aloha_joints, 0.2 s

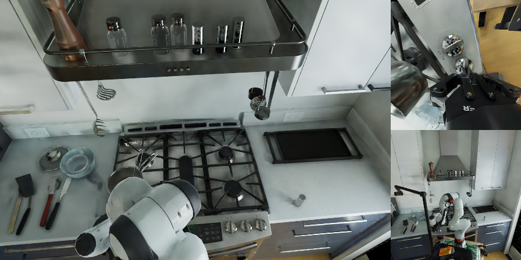R joints 28 16 41 -147 -85 156 60, 142 428 47, 32 16 -93, -95 8 -31, 11. Camera -58 -45 1196, 60 25 -76, 38 -93 -1
[0.488, 0.276, 0.714, -2.573, -1.492, 2.715, 1.041, 0.13]

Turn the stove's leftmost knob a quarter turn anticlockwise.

[0.465, 0.274, 0.731, -2.576, -1.479, 2.719, 0.374, 0.00]
